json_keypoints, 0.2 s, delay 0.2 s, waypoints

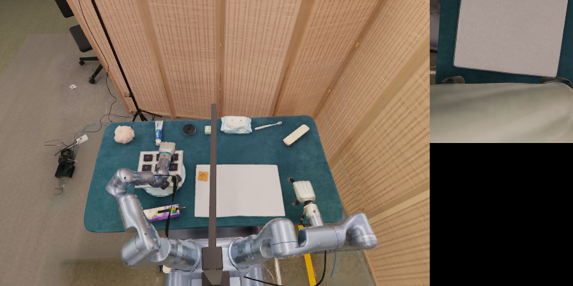R 287 -392 142, 23 38 -90, 95 9 29, 103, tips -24 69 138, -34 157 144, -32 80 87, -47 77 77, -62 78 66. L 533 218 107, 0 -17 -99, 100 -5 1, 45, tips 0 87 124, 17 128 143, 24 77 98, 36 78 78, 52 78 69. Camera -129 -8 1287, 53 -1 -85, -3 -100 -1
{"right": {"points": [258.9, -437.9, 249.5, 228.5, -398.2, 124.3, 345.7, -386.7, 159.9], "thumb": [-24.3, 69.1, 137.6], "index": [-33.7, 157.3, 143.8], "middle": [-32.1, 80.1, 87.3], "ring": [-46.8, 77.1, 77.1], "little": [-61.7, 78.0, 66.5]}, "left": {"points": [532.7, 238.1, 224.9, 565.4, 216.1, 107.0, 500.5, 219.1, 106.4], "thumb": [0.5, 87.4, 124.3], "index": [17.4, 127.9, 143.1], "middle": [24.3, 76.8, 98.1], "ring": [36.2, 77.7, 78.4], "little": [52.0, 77.9, 69.4]}}

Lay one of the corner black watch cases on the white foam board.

{"right": {"index": [-33.6, 157.4, 143.8]}, "left": {"points": [532.1, 237.1, 223.5, 563.2, 214.4, 105.8, 502.0, 217.1, 105.1], "thumb": [0.6, 86.8, 124.9], "index": [17.4, 128.2, 143.1]}}
